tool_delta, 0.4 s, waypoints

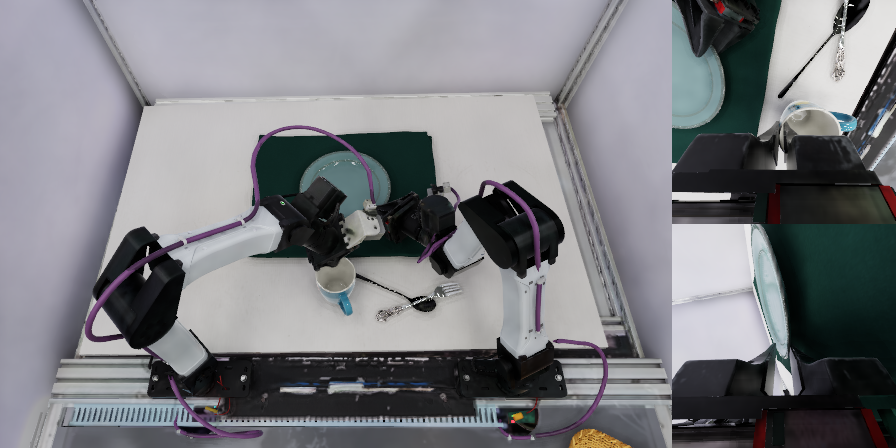R 55 920 537, -60 36 71, 24 93 -28, 22. L -30 868 395, 48 87 11, 25 -1 -97, 6. Camera 957, -3 87 48, 100 3 0

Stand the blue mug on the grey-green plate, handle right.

R498509499496501501501 L498500500500499500494
